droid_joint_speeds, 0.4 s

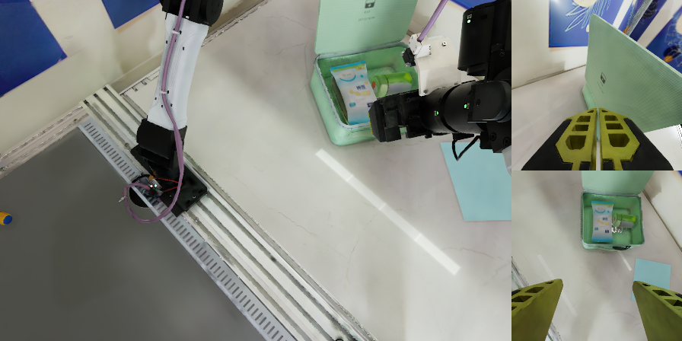R joints 45 96 102 -63 0 -14, 302 -13 266, 39 39 -84, 82 -55 13, 85. L joints 21 134 124 -62 73 46, 520 330 210, 43 -86 -29, -75 -52 42, 0. Camera -89 -55 692, 31 30 -90, 71 -70 1

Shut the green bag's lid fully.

[0.00, 0.01, 0.01, 0.00, 0.00, 0.00, 0.09, -0.02, -0.10, -0.13, 0.11, -0.01, -0.07, 1.00]
